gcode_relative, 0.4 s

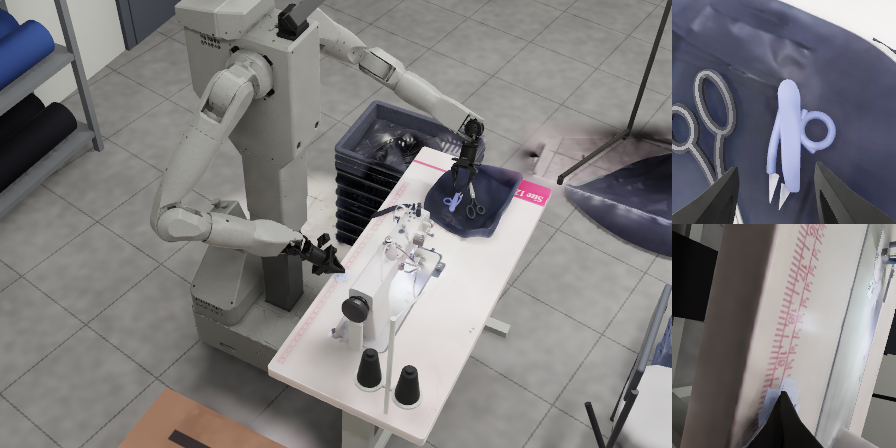R 358 -169 10, 71 35 -61, 57 23 79, 0. L 573 352 76, 8 -57 -82, -99 -12 -2, 45. Base. Camera 1236 -1839 2166, -33 61 -72, 88 48 0

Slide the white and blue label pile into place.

T1 G91 G1 X-6.3 Y-10.3 Z35.2 A0.5 B0.6 C-0.6 S0.0
T2 G91 G1 X-48.2 Y13.3 Z52.9 A-0.6 B0.1 C0.3 S64.0
